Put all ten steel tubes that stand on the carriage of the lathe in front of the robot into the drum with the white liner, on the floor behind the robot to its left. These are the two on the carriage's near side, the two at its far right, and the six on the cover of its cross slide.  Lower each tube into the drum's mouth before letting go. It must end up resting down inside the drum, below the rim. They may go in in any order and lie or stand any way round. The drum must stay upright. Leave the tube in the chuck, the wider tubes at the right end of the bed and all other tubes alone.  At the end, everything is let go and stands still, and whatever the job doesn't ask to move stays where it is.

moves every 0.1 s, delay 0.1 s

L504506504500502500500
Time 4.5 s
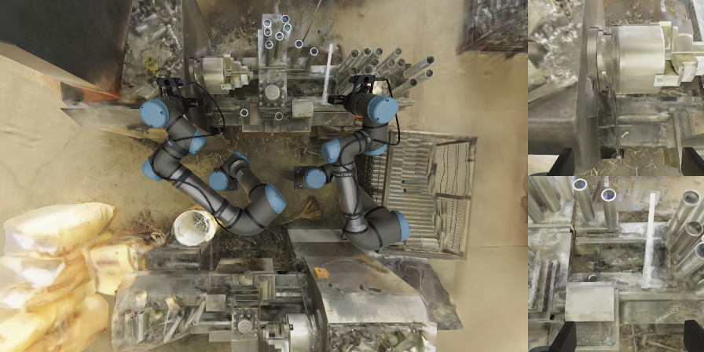C592 R585698334498587550600501502088 L417696329499587550600500502087

L515523514500507500500
L533547525500515500500
L553569531500522500500
L573583528500527500500
L588591517500528499500
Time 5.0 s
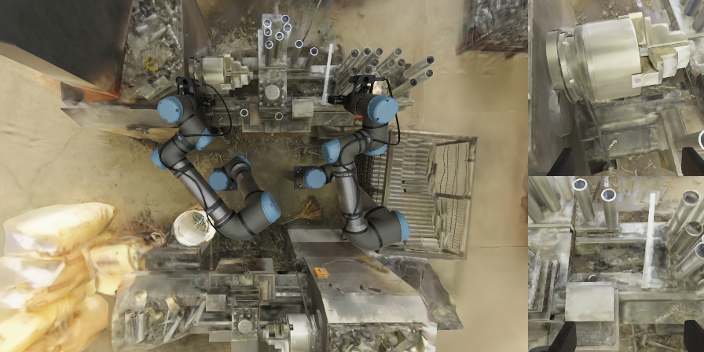C592 R585698334498587550600501502088 L430714338509587549598501482087

L593590501500528499500
L588581487500525499500
L572565480500521500500
L546541482500513500500
L521519490500506500500
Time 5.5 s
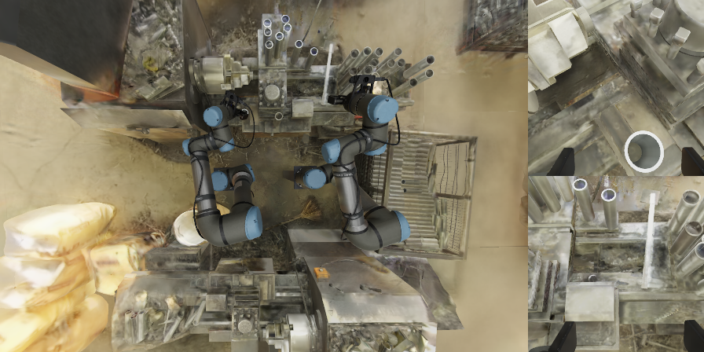C592 R585698334498587550600501502088 L470751337528586542583500444087

L505504497
hold
hold
hold
L501506502500500500486
L502512503500500500486
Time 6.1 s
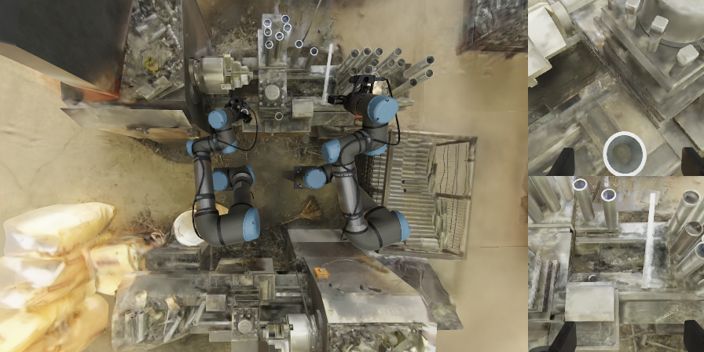C592 R585698334498587550600501502088 L471753336529586541582500443087

L502517504499500500487
L502515503
L501515502
L501516500
L500517500
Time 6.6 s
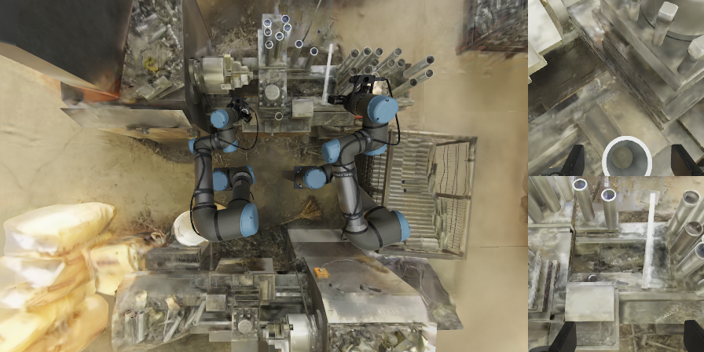C592 R585698334498587550600501502088 L472759337529587541582499443074

L500517500
L500517500
L500517499
L500517500
L500513500
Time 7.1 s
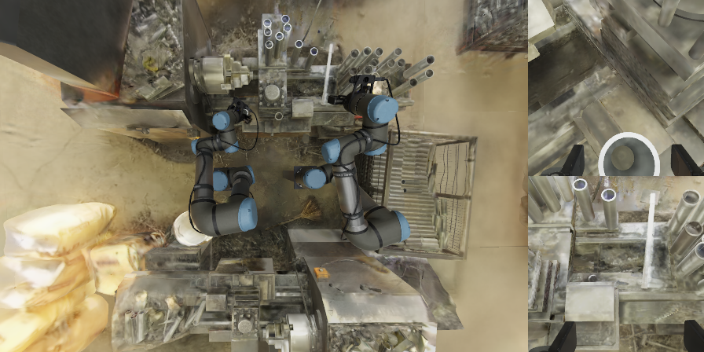C592 R585698334498587550600501502088 L472766337529587541582499443074

L500507500500500501460
L500502499500500501460
L500500499500500500460
L500500500500500500460
L500500500500500500460
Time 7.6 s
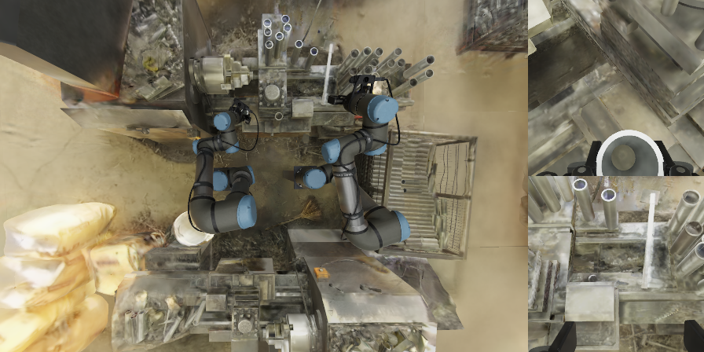C592 R585698334498587550600501502088 L472769337528587541582500443045

L500500500500500500460
L499499500500500500460
hold
hold
hold
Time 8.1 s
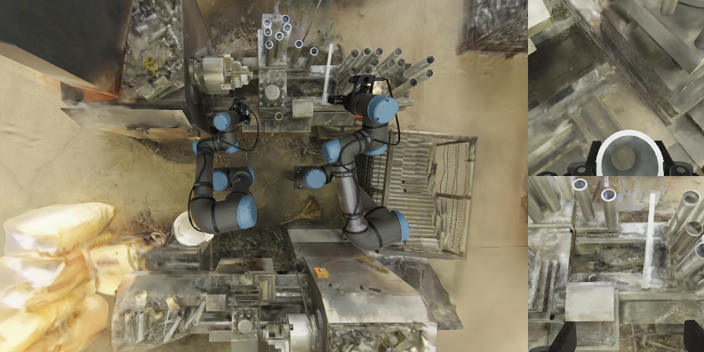C592 R585698334498587550600501502088 L472769337528587541582500443045

L500490501
L500481501
L500464501
L500456500
L496444498501498500490
L492442495500497500490
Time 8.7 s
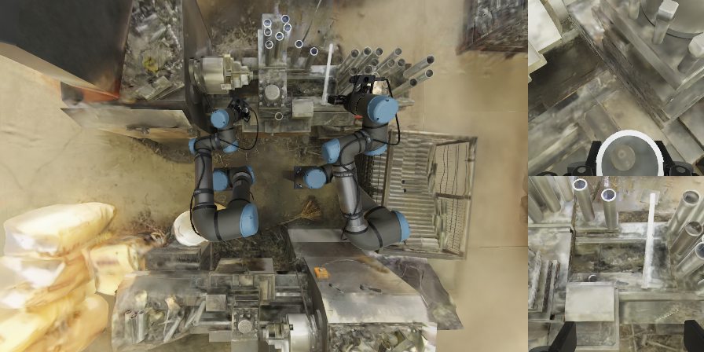C592 R585698334498587550600501502088 L472756337528587541582500443045

L481442490500493500490
L473446486500491500490
L465451481501488500490
L463453480501488500490
L461455479500487500490
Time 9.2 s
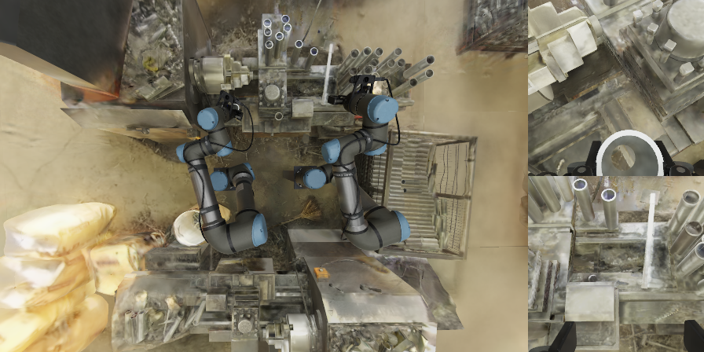C592 R585698334498587550600501502088 L459730330522587544590500456045

L461454479500487500490
L461455478500487500490
L462455478501487500490
L462455479501487500490
L462455479501487500490
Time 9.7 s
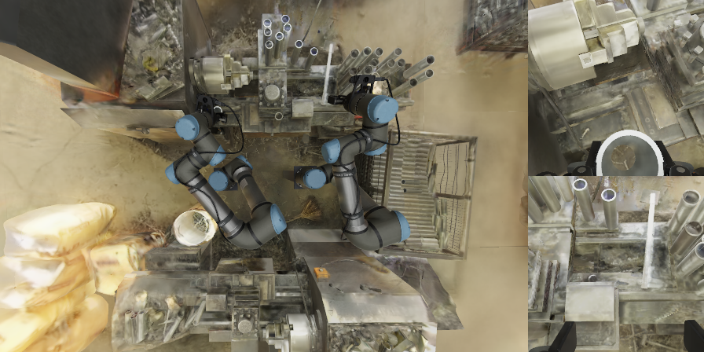C592 R585698334498587550600501502088 L443711320513587547596500474045

L461455478500487500490
L461455478500487500490
L461455478500487500490
L461455479501487500490
L462455479501487500490
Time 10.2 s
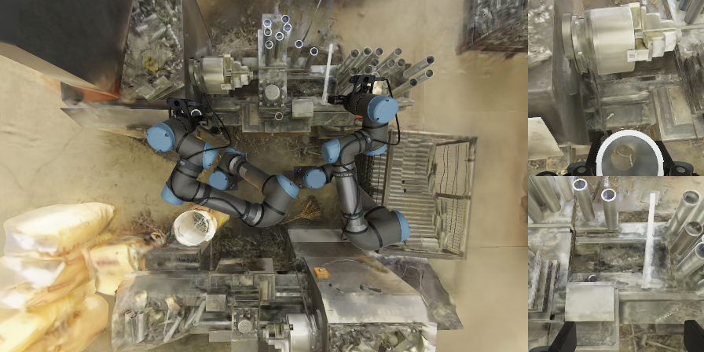C592 R585698334498587550600501502088 L426691310503587549600499494045

L461455479501487500490
L461456478500487500490
L460456478500487500490
L465461481500489500490
L469465483500490500490
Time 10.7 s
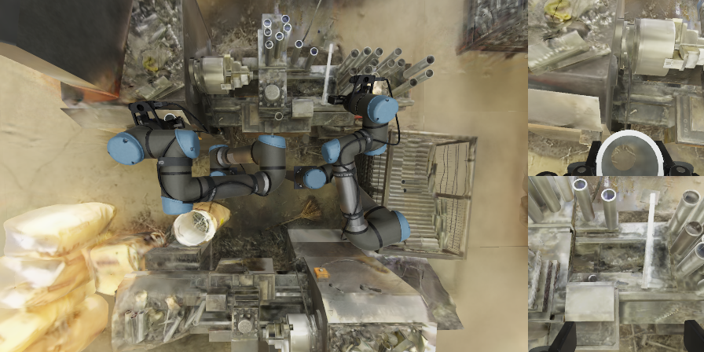C592 R585698334498587550600501502088 L408671299493587549599500515045

L483481491500494500490
L492491496
hold
hold
hold
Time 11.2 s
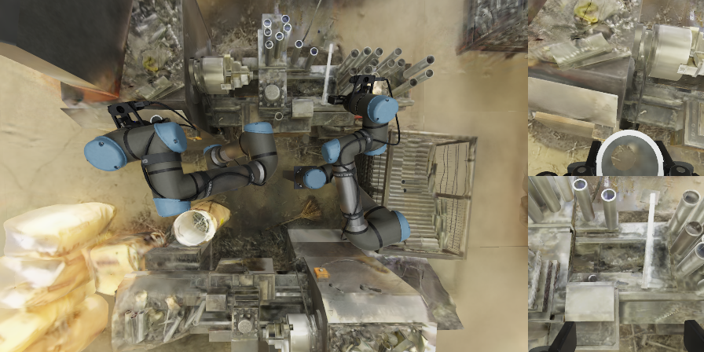C592 R585698334498587550600501502088 L402664296489587548598500522045

L496501499
L486502495500498499490
L470505490499495498490
L454508483499491497490
L440512475498488496490
L428517466498485496490
L418523457497483495490
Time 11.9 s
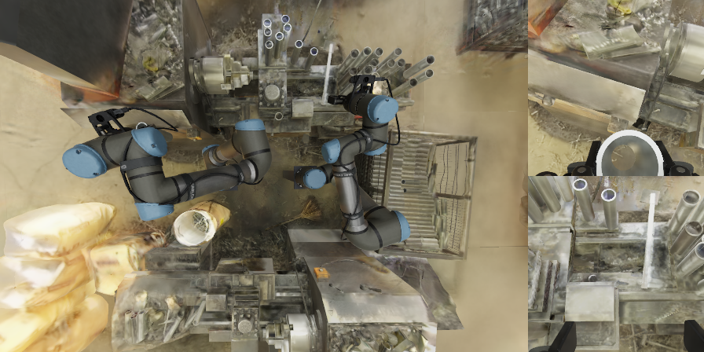C592 R585698334498587550600501502088 L384667288487588545594497533045

L411530448498480494490
L407537438497478493490
L405546428497476493490
L407555418497474493490
L412563409498473493490
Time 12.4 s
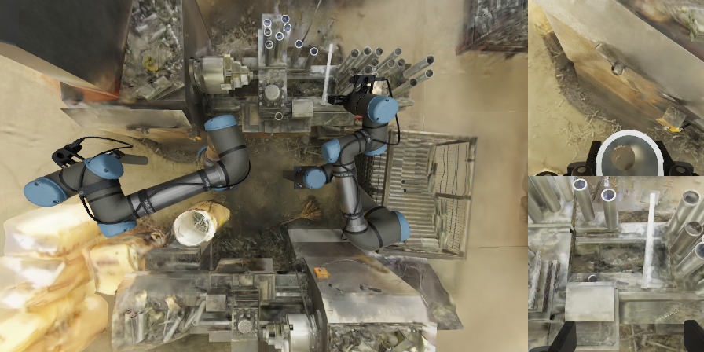C592 R585698334498587550600501502088 L339685256481592535574490566045

L419572400498471492490
L429580394497470492490
L441588389497469492490
L454594386497469493490
L468599386498468493490
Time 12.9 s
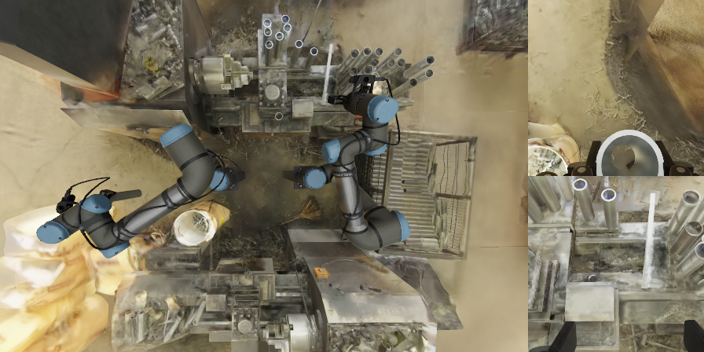C592 R585698334498587550600501502088 L310718212479595523539487591045

L482603389498468493490
L496605393498468493490
L509605400498468493490
L521604408498469493490
L531601417499470494490
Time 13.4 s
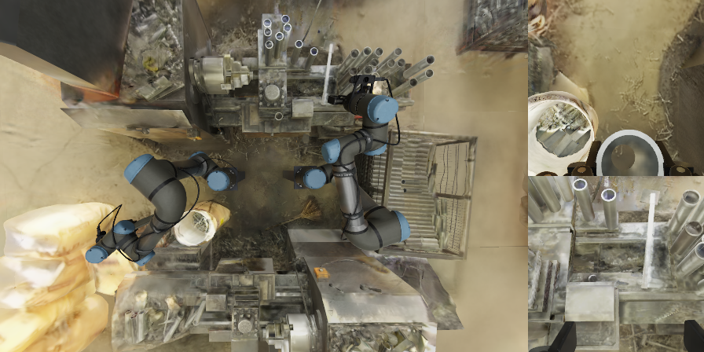C592 R585698334498587550600501502088 L308770158482598507482489598045

L539597427498471495490
L545591438498471495490
L549585449498473495490
L550577458499475496490
L549570467499478496490
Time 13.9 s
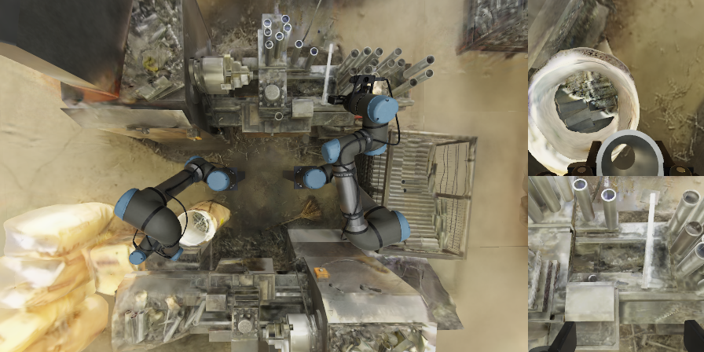C592 R585698334498587550600501502088 L328811130488599498441495581045

L546561475499480497490
L542552482499482497490
L537543487499484498490
L530534491499488498490
L523524495499491498490
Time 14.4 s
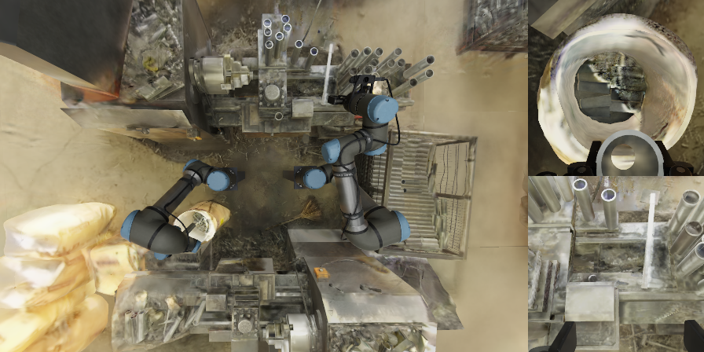C592 R585698334498587550600501502088 L346834122493600494421499562045

L514514498500495499490
L507506500
L502502500
hold
hold
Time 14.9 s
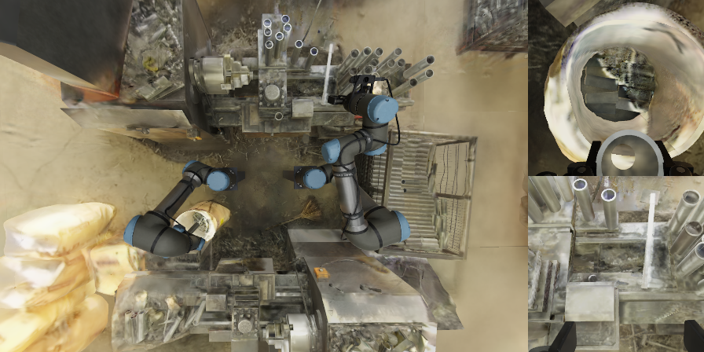C592 R585698334498587550600501502088 L350837121494600493419499558045

hold
L499505499
L495519493
L490540485
L485562480499501500490
L484581481
L485596485
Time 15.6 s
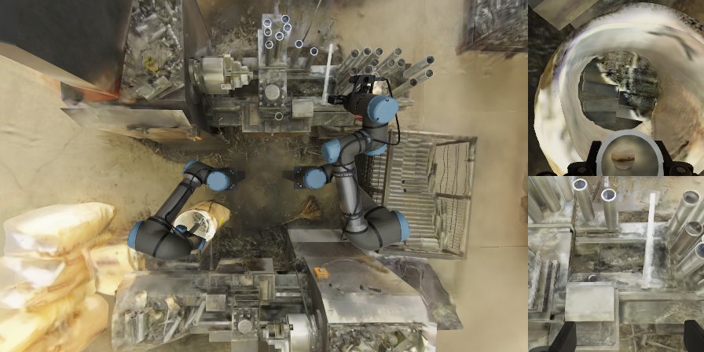C592 R585698334498587550600501502088 L345857115494600493419500559045

L488607492500501499490
L491612501500502499490
L496610510
L500603517
L503589520500501500490
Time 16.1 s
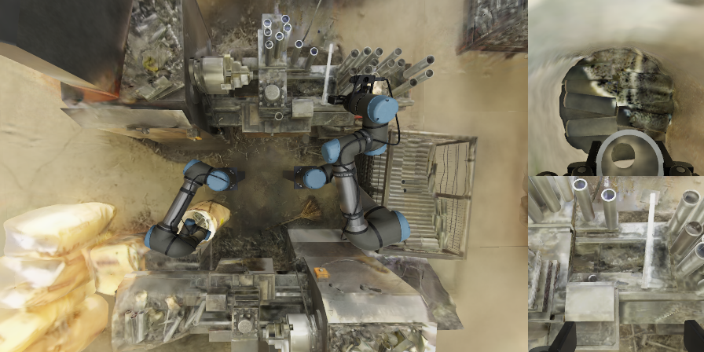C592 R585698334498587550600501502088 L342902115495600493420500561045

L504569520
L504543514
L502518507
L500504501
hold
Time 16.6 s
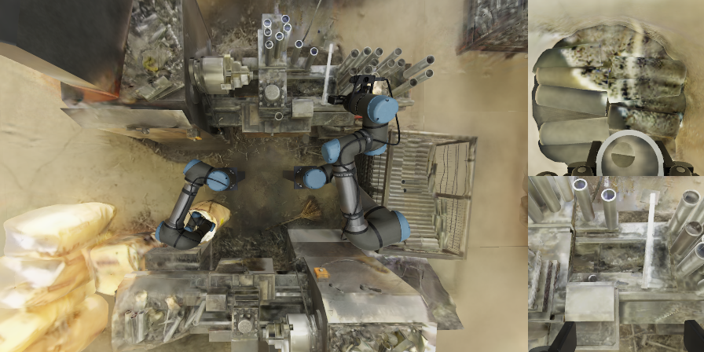C592 R585698334498587550600501502088 L343925121495600493421500561045

hold
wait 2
L500500501500500500520
L500499501500500500520
L500499500500500500520
L500499500500500500516
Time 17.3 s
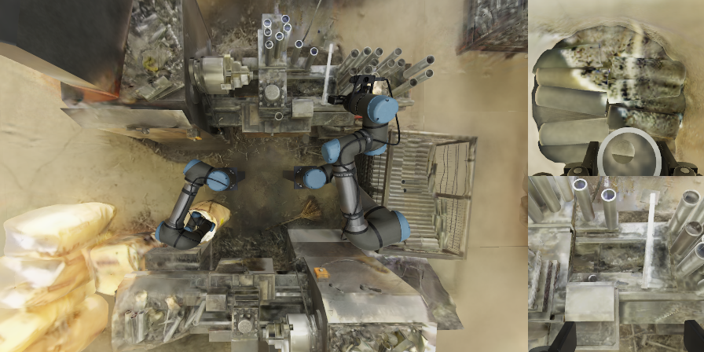C592 R585698334498587550600501502088 L343925121495600493421500561063

L500490499
L500481499
L500466499
L500458500
L500446499
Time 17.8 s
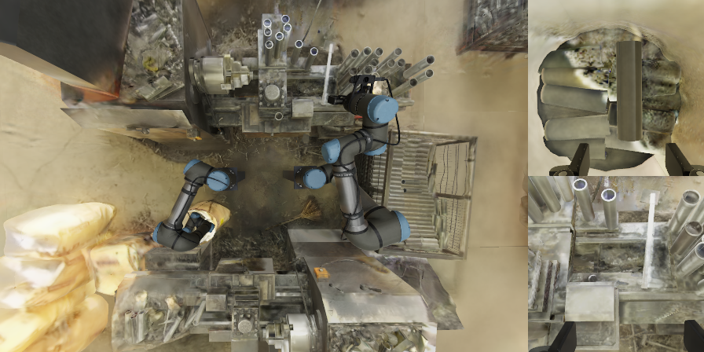C592 R585698334498587550600501502088 L343918121495600493421500561065

L500442500
L500438499
L500439500
L500439499
L500440500
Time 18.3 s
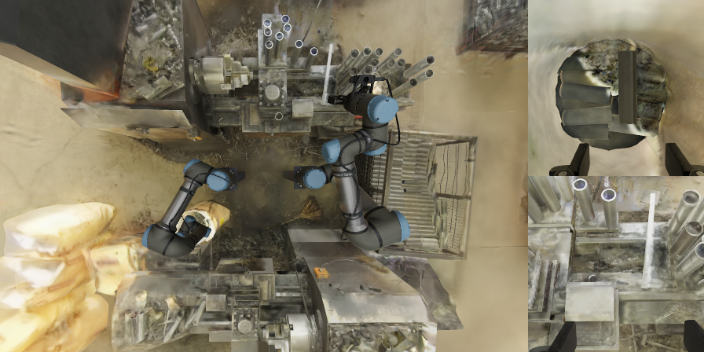C592 R585698334498587550600501502088 L343891121495600493421500561065

L497440504500501500500
L494441509501502500500
L487445518501505500500
L482449524500507500500
L478452531500508501500
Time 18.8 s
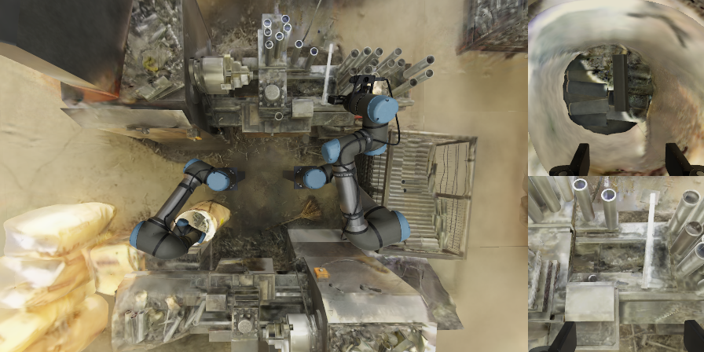C592 R585698334498587550600501502088 L340864125495600494423500564065

L477454532500508501500
L476456534500509500500
L475456534500509500500
L478461531500508500500
L481465527500507500500
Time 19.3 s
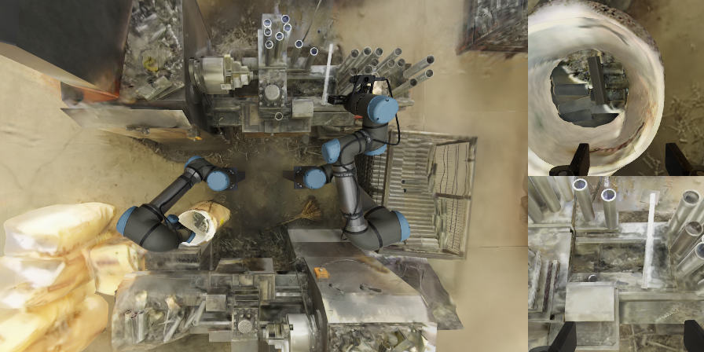C592 R585698334498587550600501502088 L329844140493600494433500574065

L489481516500504500500
L496492506
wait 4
L498498503
L489489509500504500500
L476475519500508500500
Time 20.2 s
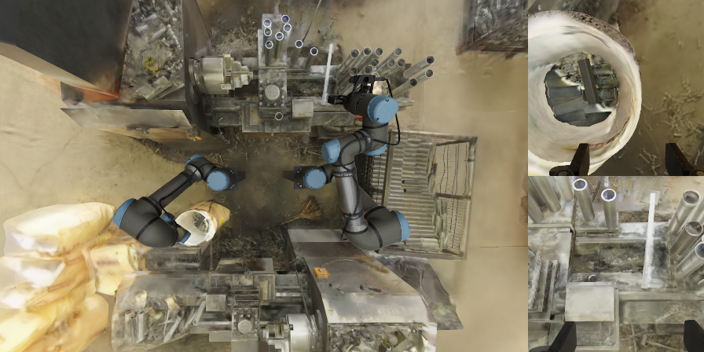C592 R585698334498587550600501502088 L324836146493600495437499577065

L461459530500513501500
L452446543499515502500
L446433558499519502500
L445421574499522502500
L447409591500525502500
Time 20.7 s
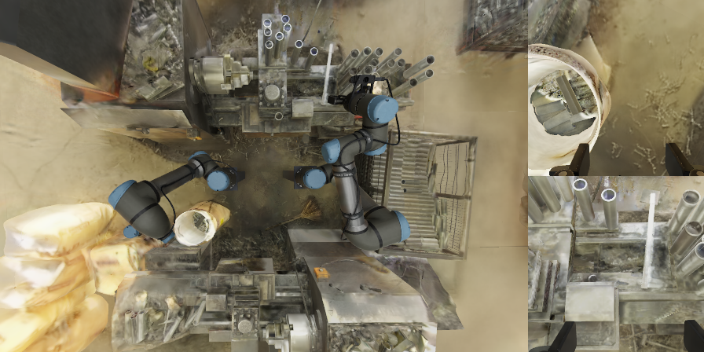C592 R585698334498587550600501502088 L305815164491600496455499589065

L456400607500527502500
L475434572499518502500
L485430581499519502500
L496417600500522502500
L497425589500520502500
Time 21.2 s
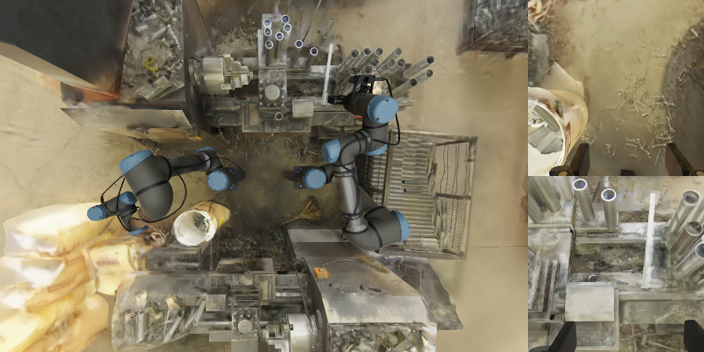C592 R585698334498587550600501502088 L290779204488599500489499599065

L512425589500520502500
L531416604500523502500
L528424592500520502500
L543428585500520502500
L563421591500523502500
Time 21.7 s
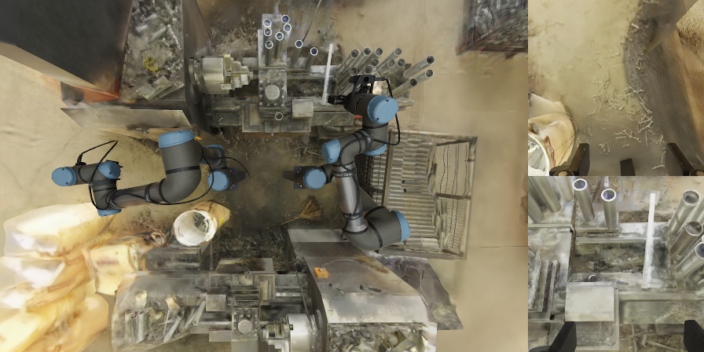C592 R585698334498587550600501502088 L298744247486599505522499598065

L557429580500521502500
L567436567501519502500
L585434565501522501500
L575441557501519502500
L579449542500518502500
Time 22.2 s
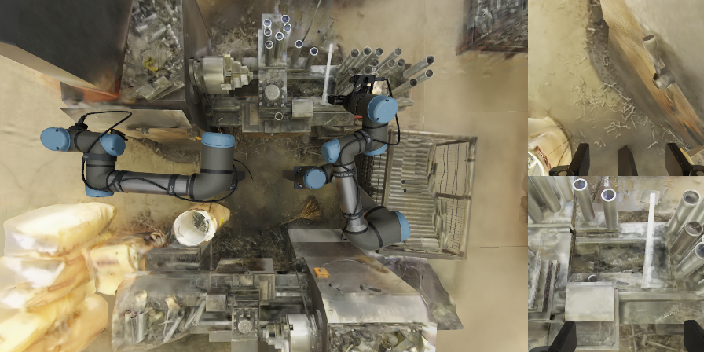C592 R585698334498587550600501502088 L330712284486598510554499584065

L591451535501518502500
L622437539501524503500
L611449522501521502500
L597460510501519501500
L580470501501515501500
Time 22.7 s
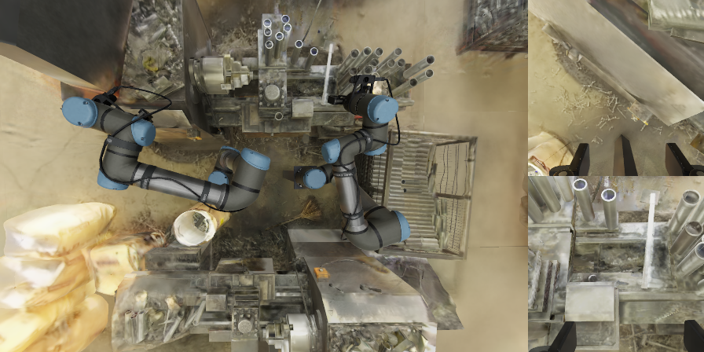C592 R585698334498587550600501502088 L374689299488598515577500564065

L560479498501511501500
L536488497500507501500
L516494498500503501500
L504498499
hold
